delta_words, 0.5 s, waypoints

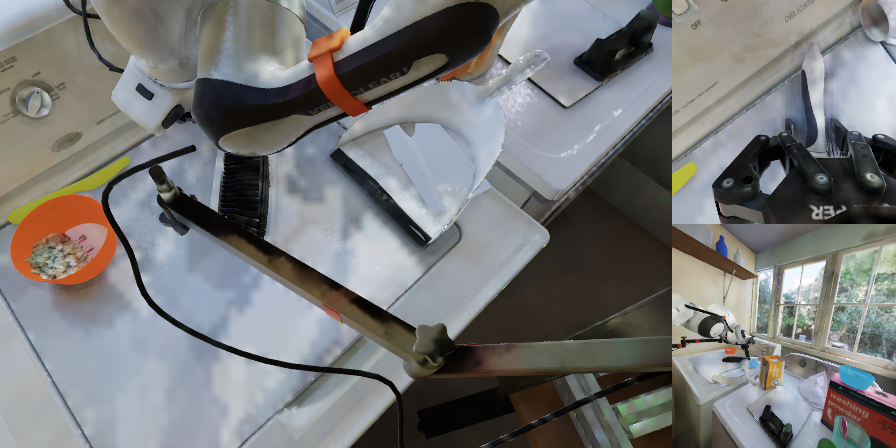R -171 515 442, -4 94 34, 99 0 12, 46. Camera 533, 0 89 46, 100 0 0

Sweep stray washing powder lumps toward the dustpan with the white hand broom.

R right 2 up 1 near 1 tipaway 0 close 39
